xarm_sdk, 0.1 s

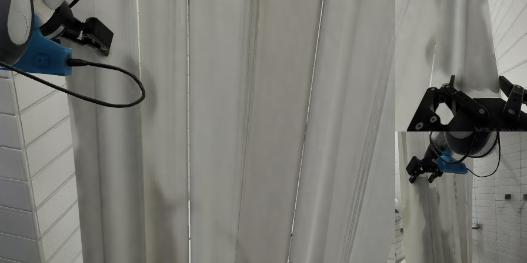R 528 320 920, 74 27 -62, -34 94 0, 83. Camera -18 -346 1156, 72 55 -43, 61 -80 0
arm.set_servo_cartesian([527.7, 319.6, 920.3, 179.9, 51.4, -160.3])
arm.set_gripper_position(836)

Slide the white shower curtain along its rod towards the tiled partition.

arm.set_servo_cartesian([529.3, 316.7, 924.6, 180.7, 51.9, -159.6])
arm.set_gripper_position(850)
